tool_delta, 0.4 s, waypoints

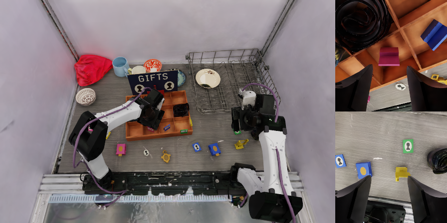R 308 785 382, -10 82 56, 98 0 18, 58. L -105 909 435, 11 96 25, 91 0 -41, 53. Camera 978, -2 87 50, 100 2 0

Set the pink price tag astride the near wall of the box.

R500500500500500500501 L495500523501498498499
